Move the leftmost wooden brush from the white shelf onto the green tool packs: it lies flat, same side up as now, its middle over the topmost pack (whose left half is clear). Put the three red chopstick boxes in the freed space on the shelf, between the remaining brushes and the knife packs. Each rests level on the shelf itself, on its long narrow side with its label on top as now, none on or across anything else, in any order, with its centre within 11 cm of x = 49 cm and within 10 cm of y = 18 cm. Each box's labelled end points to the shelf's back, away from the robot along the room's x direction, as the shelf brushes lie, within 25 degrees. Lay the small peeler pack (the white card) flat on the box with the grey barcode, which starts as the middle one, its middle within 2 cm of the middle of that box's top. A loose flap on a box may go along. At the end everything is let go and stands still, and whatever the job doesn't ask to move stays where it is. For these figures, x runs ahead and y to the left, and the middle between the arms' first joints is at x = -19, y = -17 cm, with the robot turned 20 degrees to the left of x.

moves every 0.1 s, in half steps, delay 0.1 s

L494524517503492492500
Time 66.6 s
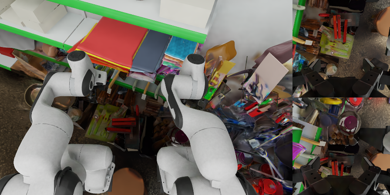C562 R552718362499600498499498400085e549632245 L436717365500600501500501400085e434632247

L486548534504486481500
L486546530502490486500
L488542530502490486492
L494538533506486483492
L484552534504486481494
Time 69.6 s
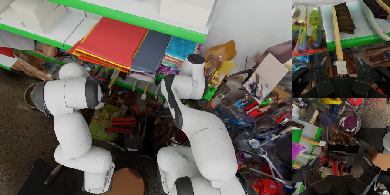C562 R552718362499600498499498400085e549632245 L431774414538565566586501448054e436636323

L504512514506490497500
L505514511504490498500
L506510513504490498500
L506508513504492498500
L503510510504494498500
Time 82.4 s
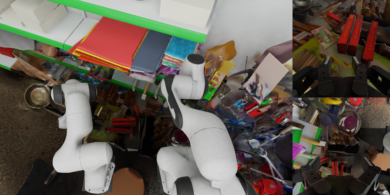C562 R552718362499600498499498400085e549632245 L415847373577558525532499405042e412699359

L531496524500526498500
L516500516498514500500
L508502503498508500500
L506500501500510500500
L513498510500512500500
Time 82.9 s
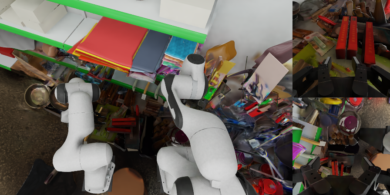C562 R552718362499600498499498400085e549632245 L420846376581558513516500401042e416700360

L513500510498512500500
L509500507498510500500
L507500507500510500500
L509498507500510500500
L506500503498506500500
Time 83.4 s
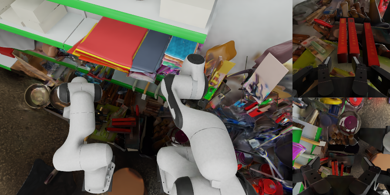C562 R552718362499600498499498400085e549632245 L423846379582557506507501400042e419701361

hold
hold
hold
hold
hold
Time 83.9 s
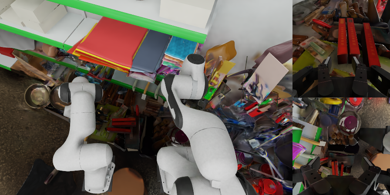C562 R552718362499600498499498400085e549632245 L424846379582557504505500400042e420702361

hold
L514526500
L528552499
L526554499
L532544502
L537532507
L547528504
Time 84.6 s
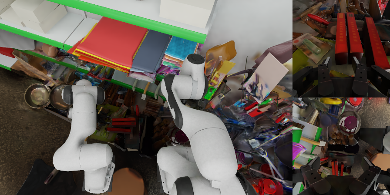C562 R552718362499600498499498400085e549632245 L430855379582557504505499400042e421709361

L544522501
L537506504
L535502504
L522502499500498502460
L508502501500498502460e494496499
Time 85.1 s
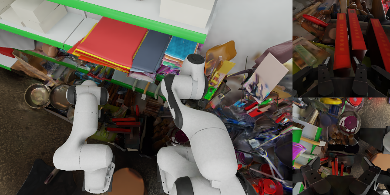C562 R552718362499600498499498400085e549632245 L441859379582557503505499400040e425710362

L498500502502500500461e488496499
L498498500502500500471
L500498500500500500478
L504500500500500500478
L502470500500500500478
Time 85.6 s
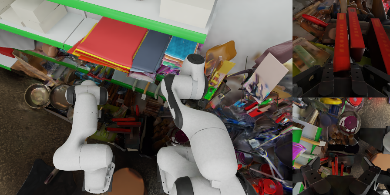C562 R552718362499600498499498400085e549632245 L441859379582557504505500400022e425709362

L498442500
L498418500
L500416498
L501454494
L501488494
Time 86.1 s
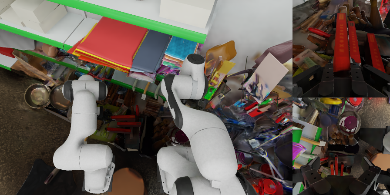C562 R552718362499600498499498400085e549632245 L441844380582558504505500400022e426696362

L500508496
L500504500
L500498504
hold
hold
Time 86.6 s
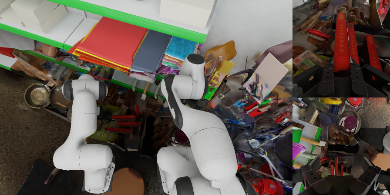C562 R552718362499600498499498400085e549632245 L441844380582558504505500400022e427693361

hold
L494468501500486500490
L488438503500474500490
L484408500502466500490
L482406500500466502490
L486412500500464502490
L486412502500464502490
